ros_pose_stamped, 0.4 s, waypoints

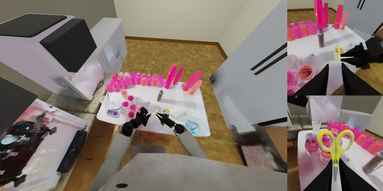R 418 -57 260, 64 73 -23, 77 -62 17, 15. L 388 24 355, 62 -65 -45, -66 -73 15, 28. Base. Head 0 58. Camera 158 61 1002, 53 1 -85, 1 -100 0
right_pose: {position: {x: 0.4177, y: -0.0572, z: 0.2605}, orientation: {x: -0.683, y: -0.385, z: -0.585, w: 0.208}}
right_gripper: {position: 0.0145}
left_pose: {position: {x: 0.3884, y: 0.0245, z: 0.3547}, orientation: {x: 0.807, y: -0.269, z: 0.464, w: 0.246}}
left_gripper: {position: 0.0276}
base: {forward: 0.0000, left: 0.0000, turn_left: 0.000}
head: {pan: 0.000, tilt: 1.016}

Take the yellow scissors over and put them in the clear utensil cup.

right_pose: {position: {x: 0.4242, y: -0.0376, z: 0.2675}, orientation: {x: -0.668, y: -0.359, z: -0.614, w: 0.218}}
right_gripper: {position: 0.0000}
left_gripper: {position: 0.0268}
head: {pan: 0.000, tilt: 1.017}
